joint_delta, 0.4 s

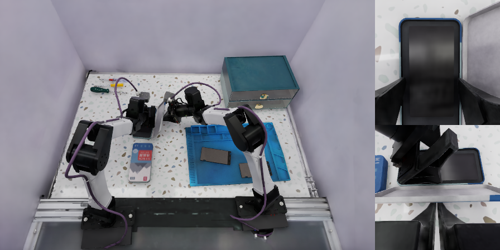R joints 30 129 82 19 -47 -20, 420 77 73, 15 93 -33, 99 -17 -2, 4. L joints -19 110 59 6 -7 -6, 440 173 31, 70 -12 -70, -17 -99 0, 73. Camera -158 30 957, 51 -6 -86, -8 -100 2

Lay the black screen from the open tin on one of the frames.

R500500500503500500500 L502506500495503500499
